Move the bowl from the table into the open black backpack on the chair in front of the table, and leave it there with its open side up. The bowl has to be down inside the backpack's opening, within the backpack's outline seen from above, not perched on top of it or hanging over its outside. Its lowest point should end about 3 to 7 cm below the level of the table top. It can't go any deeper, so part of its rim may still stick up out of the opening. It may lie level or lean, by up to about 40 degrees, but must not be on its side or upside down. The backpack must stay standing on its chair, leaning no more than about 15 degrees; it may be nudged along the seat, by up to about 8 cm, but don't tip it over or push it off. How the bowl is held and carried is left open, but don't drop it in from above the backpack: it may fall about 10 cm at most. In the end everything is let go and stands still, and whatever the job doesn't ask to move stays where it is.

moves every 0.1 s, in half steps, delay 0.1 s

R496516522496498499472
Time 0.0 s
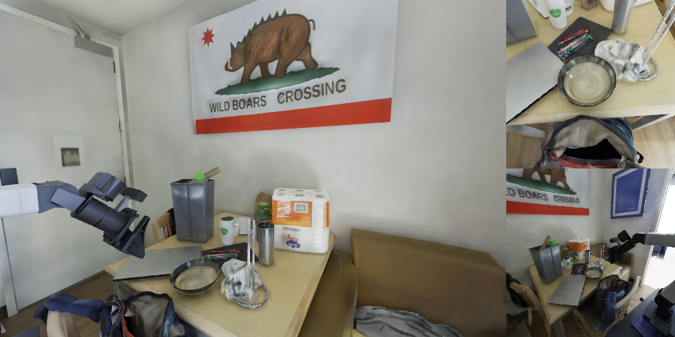C506 R412577391540570560583501444074

R491532543493496496472
R487548565482492490485
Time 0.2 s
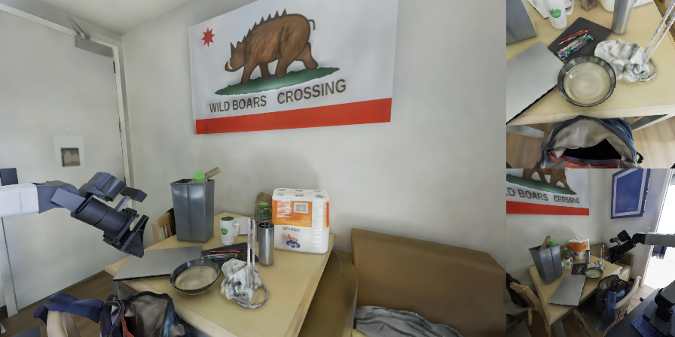C506 R412577392540570560583499445051

R488562574472488487507
R496550553474494488500
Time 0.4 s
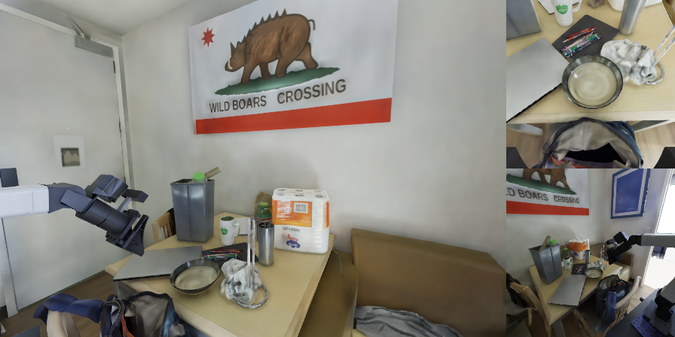C506 R410581397538572558586496449047

R503544551474494484500
R505540552471490479500
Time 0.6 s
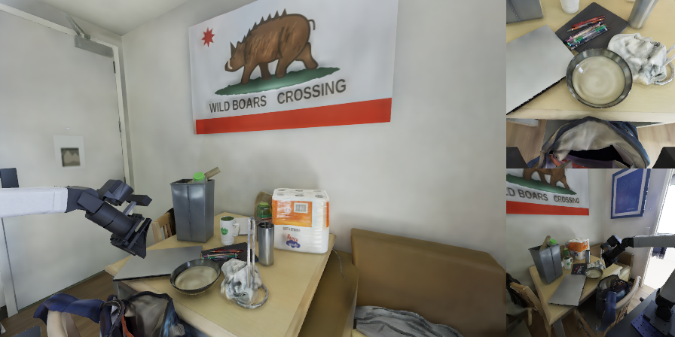C506 R408586402538575554587490452046

R503534545474490482500
R499548546470488483500
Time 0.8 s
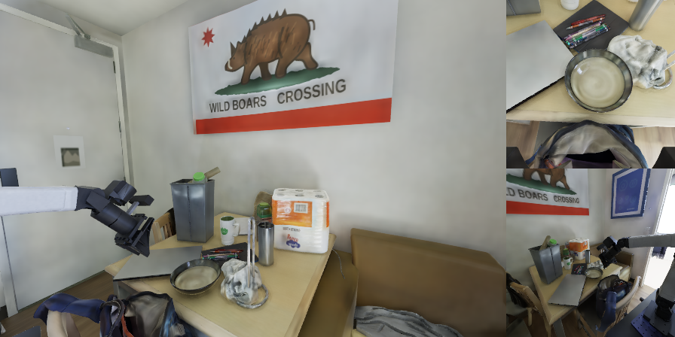C506 R408588407540576551588484455046

R501554544466488481500
R504546537470490483500
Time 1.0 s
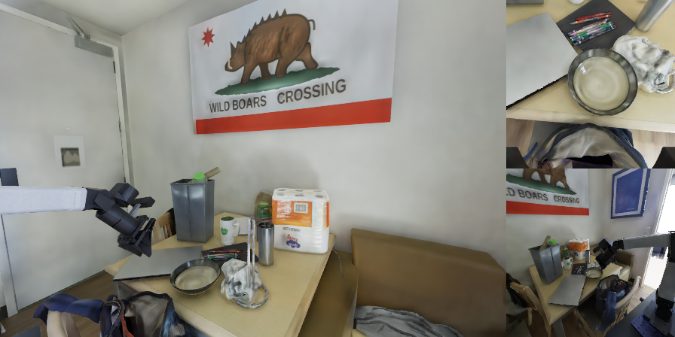C506 R408591411542578548588478459046

R499554537465488483500
R500560535460486482500
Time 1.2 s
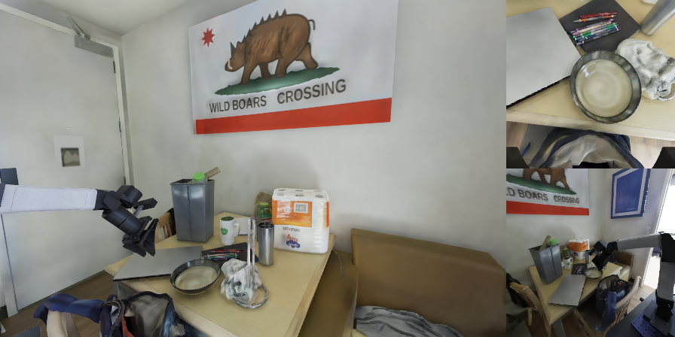C506 R408594416543579544589472464046

R501550530465488483500
R499560531463486485500
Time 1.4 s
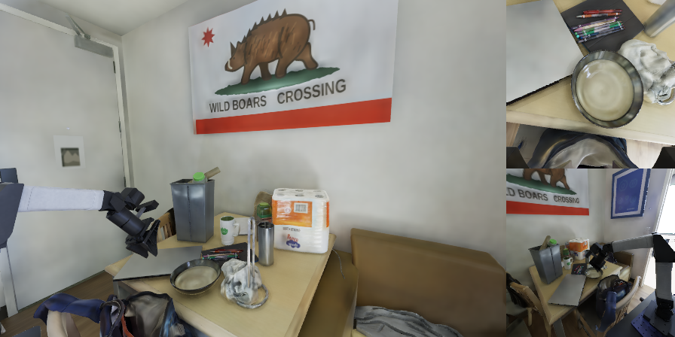C506 R408598421545579540588466469046

R500566527457486483500
R505554525465488485500
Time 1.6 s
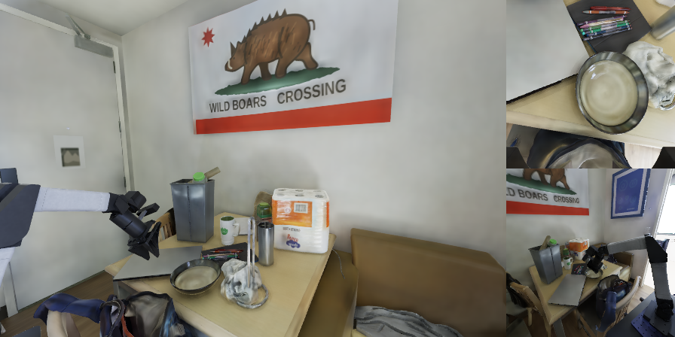C506 R407601424547581536588461474046

R504560520463486485500
R506560508463488485500
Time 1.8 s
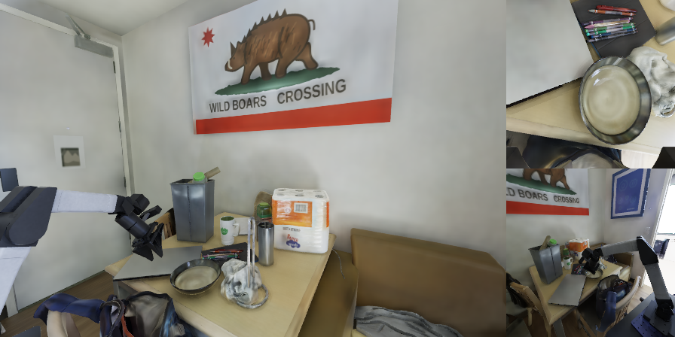C506 R408605429549581533587456480046

R510556516465488485500
R506548508470490489500
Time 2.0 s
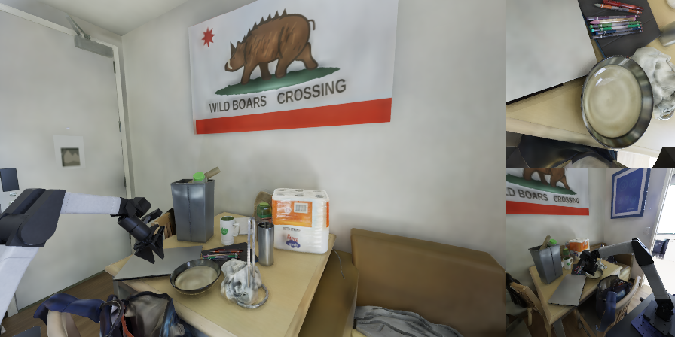C506 R408608431551581529586452485046

R506546500473492492500
R508540494477494493500
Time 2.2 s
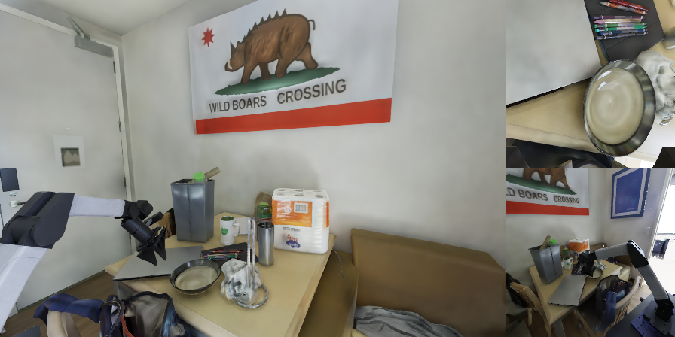C506 R409611433552581527585449489046

R510538495481494494500
R508538494482496497500
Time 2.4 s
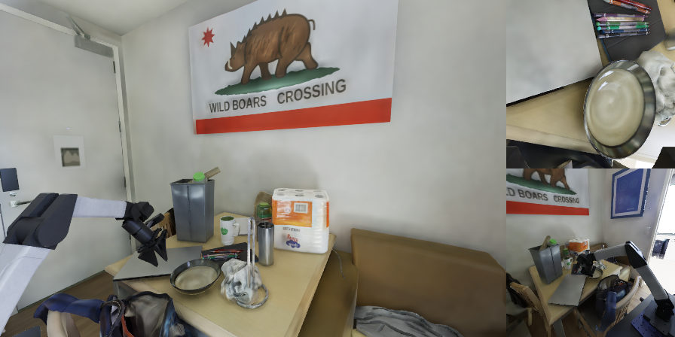C506 R410613434553581525585447491046

R508538494484496497500
R509536498486496498500
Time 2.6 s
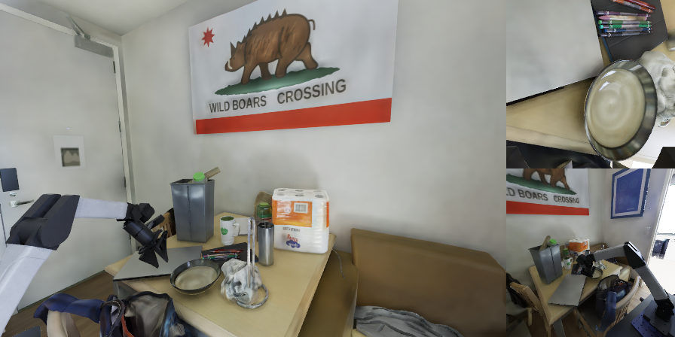C506 R410614434553581524584447493046

R509536497486496498500
R509536498486498498500
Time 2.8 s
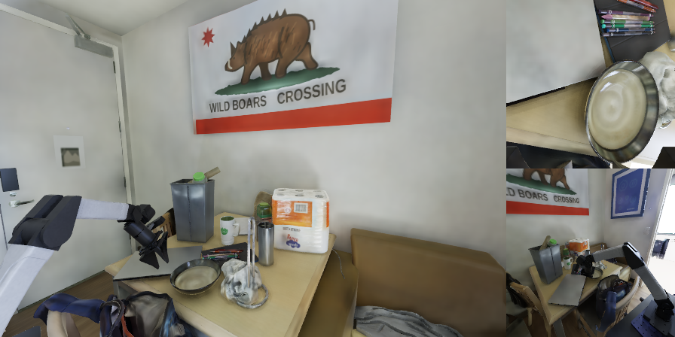C506 R410615434553581523584446494046

R507530498489498497500
R504526495490498497500
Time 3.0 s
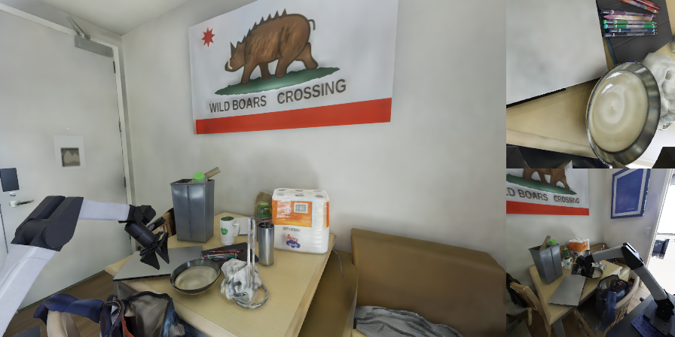C506 R411616435553581523584446495046

R503522490490498499500
R503522490490500499500
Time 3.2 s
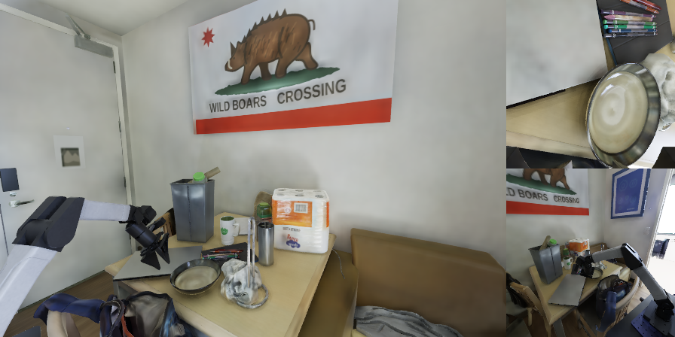C506 R411617435554581523584446496046

R503524490490500499500
R503522490490500499500
R501522490492500500500
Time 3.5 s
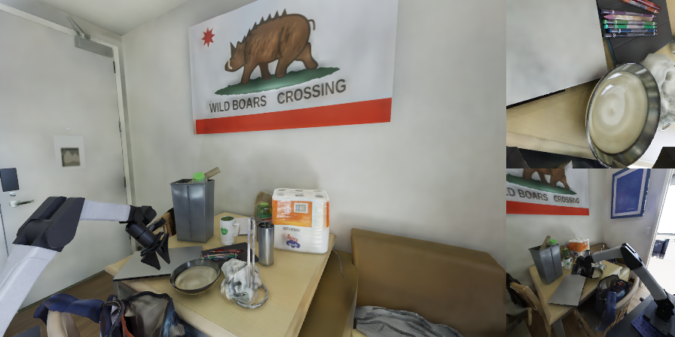C506 R411617435554581522584445496046

R500514492494500500500
R500506494
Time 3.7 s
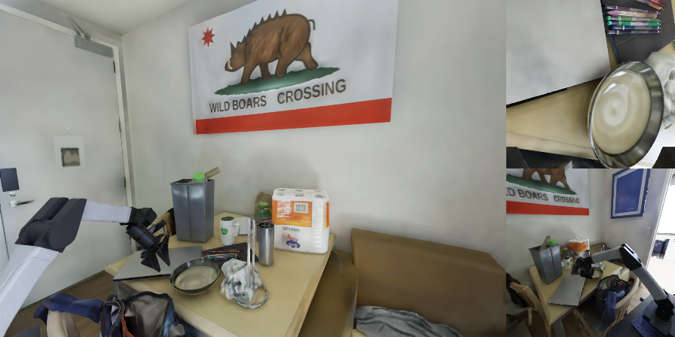C506 R411619435554582521584445497046

R500504494
R499504496
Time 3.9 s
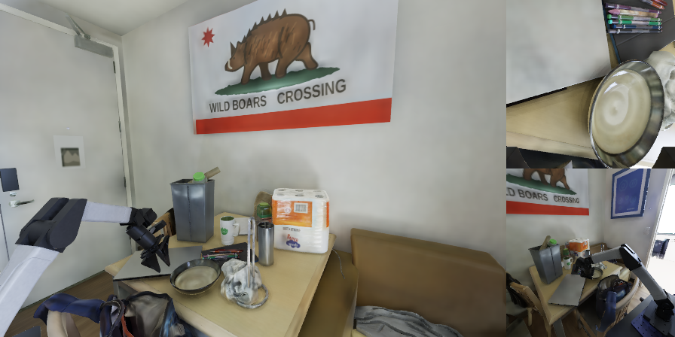C506 R411619435554582520584445497046

R499502496
R499502498
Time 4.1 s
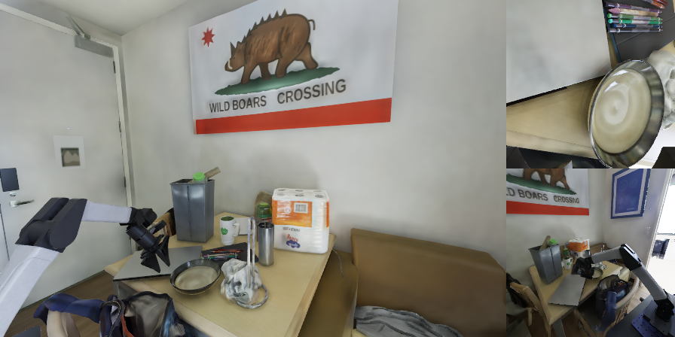C506 R411619434554582520584445498046

hold
hold
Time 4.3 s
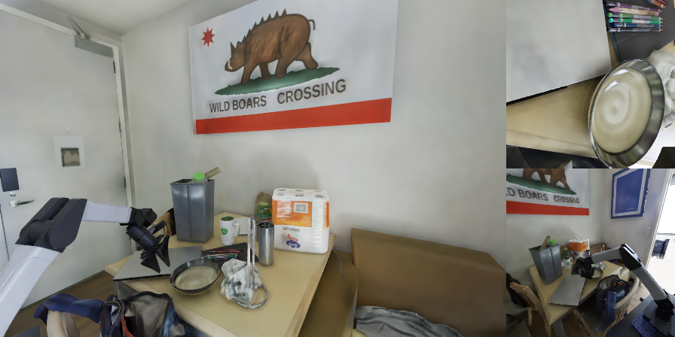C506 R411619434554582520584445498046

hold
R515520507
R529540513
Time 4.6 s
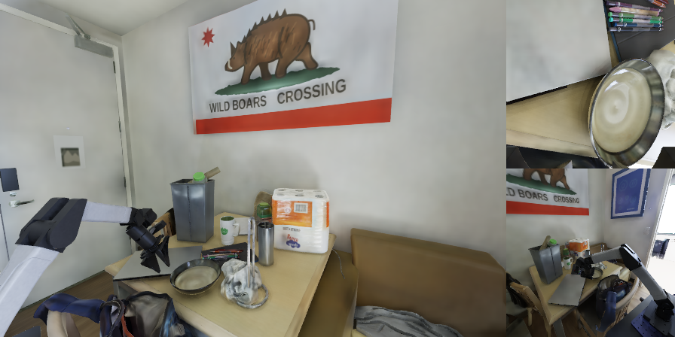C506 R411619434554582520584445498046

R542560519
R552568528
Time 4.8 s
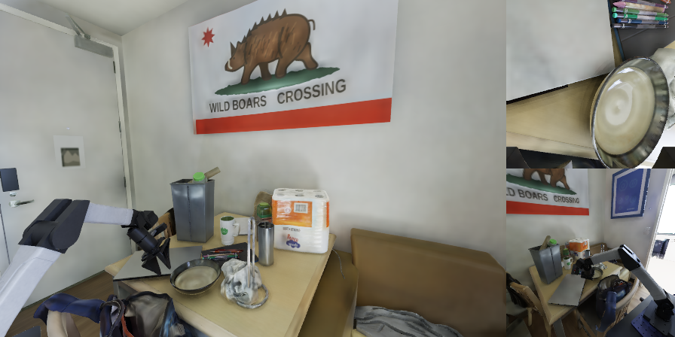C506 R413623434554582517584445499046

R539542531508498500500
R530530538513496500500
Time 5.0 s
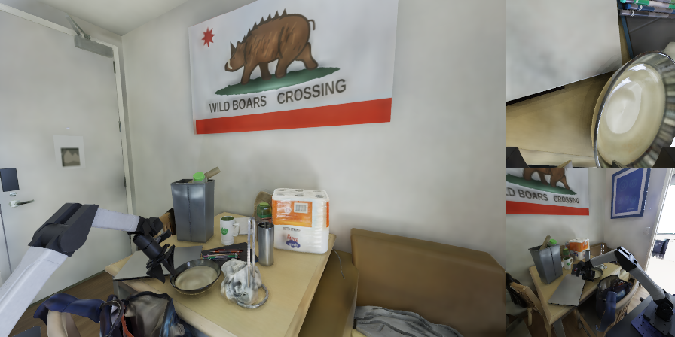C506 R417630433554583514584445500046

R524522545515496500500
R520520546516496501500
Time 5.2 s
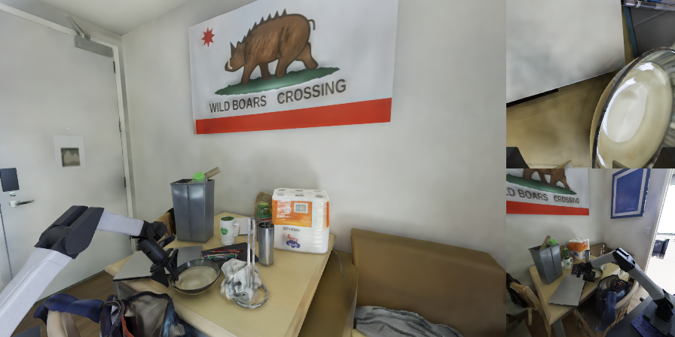C506 R420634433554583513584445500046

R515524540514496502500
R510514528510496501460
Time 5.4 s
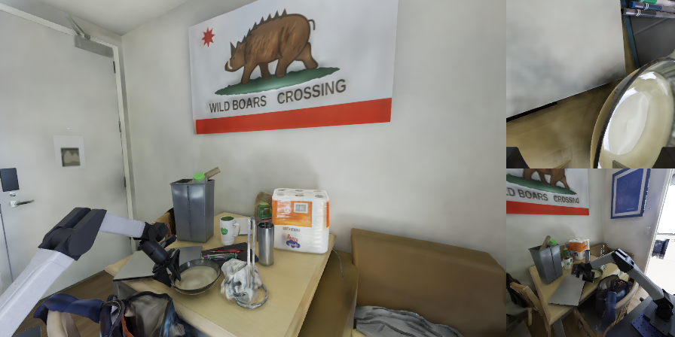C506 R421636435555582515583445500046

R508504523510498501460
R506496523510498501468
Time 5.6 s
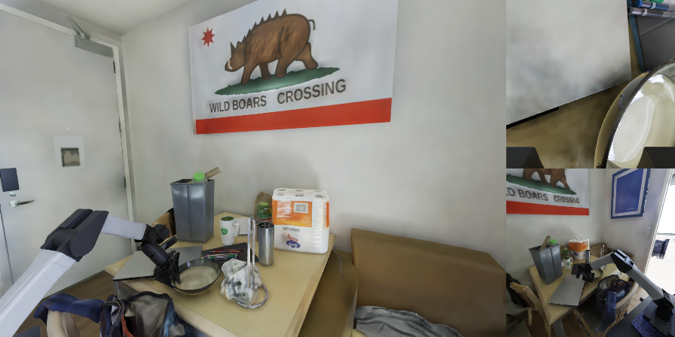C506 R422637436556582515583444500022

R496502522510498507490
R491506516508498509492
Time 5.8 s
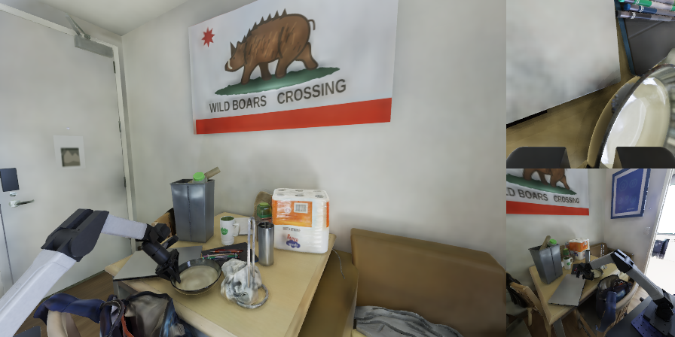C506 R423636436557580516581442500009

R490506518510498509492
R490506518508498509492
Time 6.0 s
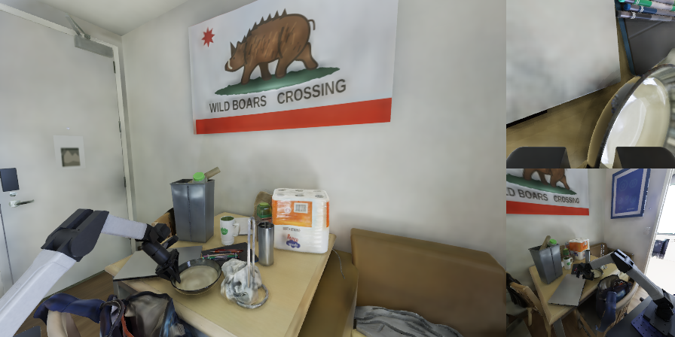C506 R423636436557580516581442500009

R490498518508498509492
R491488516508498507492
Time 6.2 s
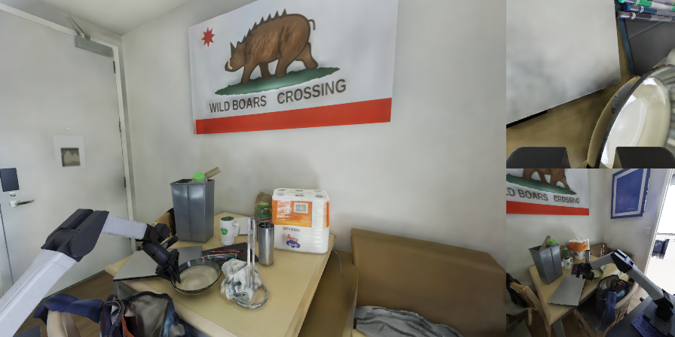C506 R423636437557581516582442500009

R491472510507498506492
R492456506
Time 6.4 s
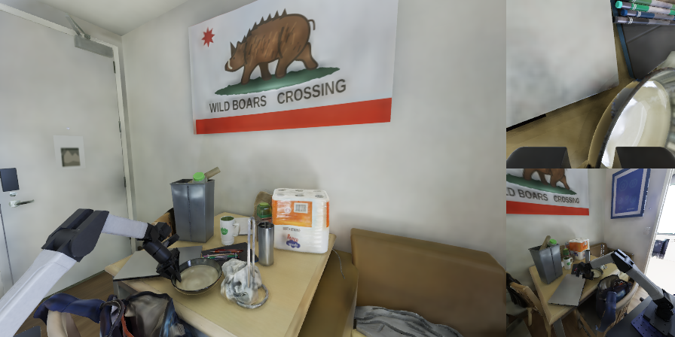C506 R423636438556581518582443499008

R492436506
R493418504
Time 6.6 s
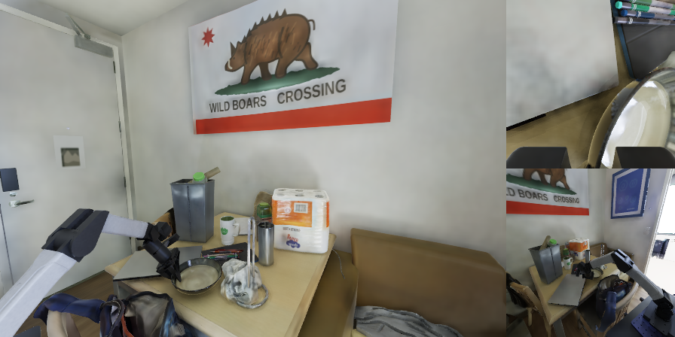C506 R423635438554582518583445499008

R497410503
R502406501504502493493
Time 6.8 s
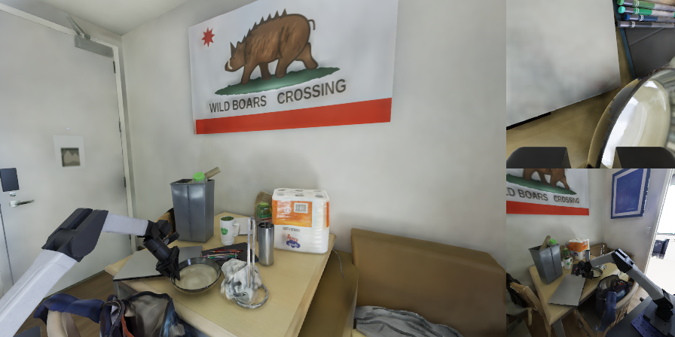C506 R422634438551584518586449500008

R506412500505502489493
R513418500504504487493
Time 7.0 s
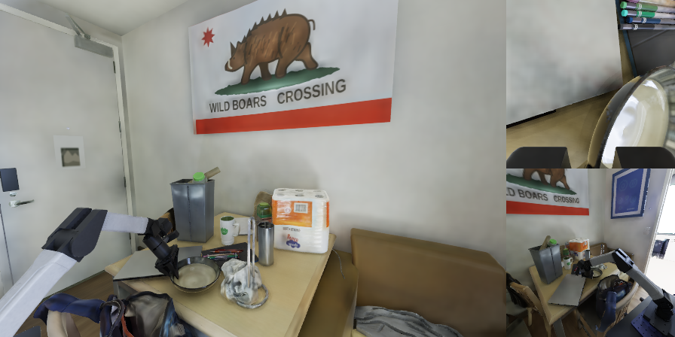C506 R420633438548586518587451501008

R517420499505504483493
R517420499505504483493
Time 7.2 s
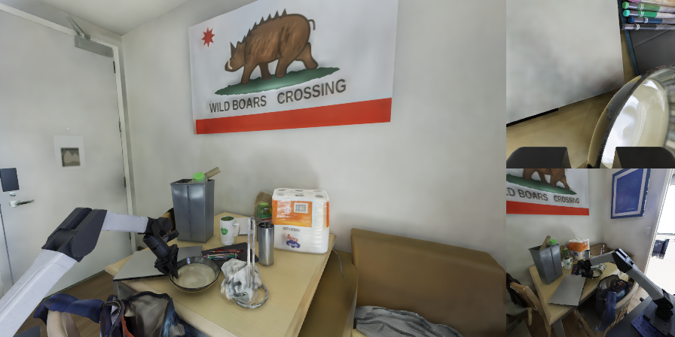C506 R420632438546587518588453501008

R521422500506504479493
R521422500506504479493
